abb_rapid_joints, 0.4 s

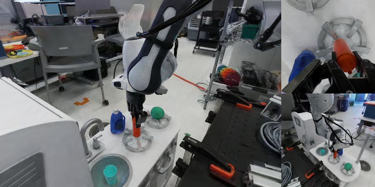R joints -5 67 4 -93 -11 160 -58, 620 -1 98, 0 1 -100, -91 43 1, 33. Camera 274 401 558, 54 -67 -52, -78 -63 0
MoveAbsJ [-5.3,66.6,4.0,-93.4,-11.4,159.5,-57.7], vmax, fine, tool0;
g_MoveTo 33.5;

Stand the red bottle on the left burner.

MoveAbsJ [-4.8,64.9,3.6,-96.0,-12.5,160.5,-55.7], vmax, fine, tool0;
g_MoveTo 0.2;
